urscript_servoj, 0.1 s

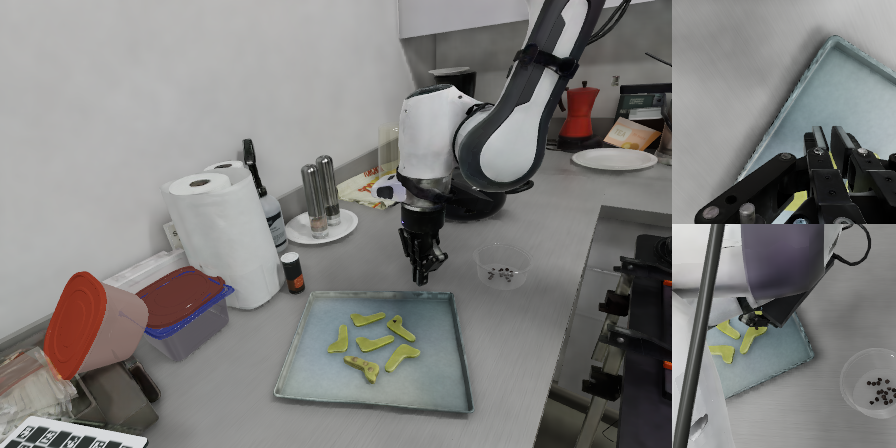R joints -18 27 25 -134 -27 160 -29, 504 104 76, 4 5 -100, -85 52 -1, 12. Camera 251 594 488, 60 -66 -45, -77 -62 -13
servoj([-0.3144, 0.4722, 0.4291, -2.3472, -0.4647, 2.7993, -0.5079])
rq_move(221)

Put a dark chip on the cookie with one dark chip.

servoj([-0.5084, 0.3658, 0.5173, -2.5095, -0.3785, 2.8763, -0.6493])
